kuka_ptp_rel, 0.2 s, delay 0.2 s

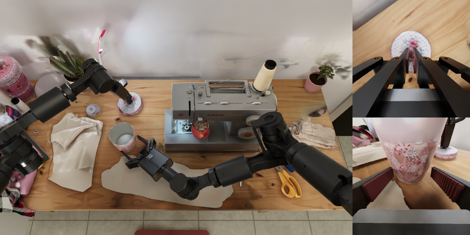R joints -32 94 -2 -72 -23 51 103, 434 167 27, 62 67 -40, 74 -67 1, 84. L joints 28 78 -50 -56 -47 76 -18, 640 192 45, 24 -16 -96, -53 -85 1, 7. Camera 24 -28 1050, 47 0 -88, 1 -100 0

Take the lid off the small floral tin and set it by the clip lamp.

R: GRIP(85.3)
L: PTP_REL {A1 0.05, A2 -0.01, A3 -0.01, A4 -0.11, A5 0.04, A6 0.03, A7 -0.05}
L: GRIP(0.0)
